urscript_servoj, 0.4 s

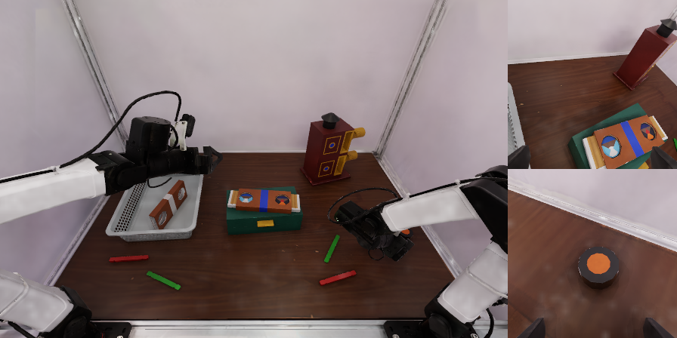R joints 32 92 36 -34 56 93, 255 -406 48, 44 -71 -56, -86 -51 -4, 75. L joints -36 78 61 -8 -1 -19, 356 143 266, 74 -52 -42, -43 -85 29, 94. Camera -176 10 659, 77 0 -63, 0 -100 0
servoj([0.5561, 1.6073, 0.6212, -0.5896, 0.9740, 1.6176]) # right
rq_move(52) # right
servoj([-0.6318, 1.3662, 1.0713, -0.1356, -0.0242, -0.3312]) # left
rq_move(0) # left

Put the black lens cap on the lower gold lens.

servoj([0.4915, 1.6295, 0.5840, -0.4741, 1.0359, 1.5028]) # right
rq_move(55) # right
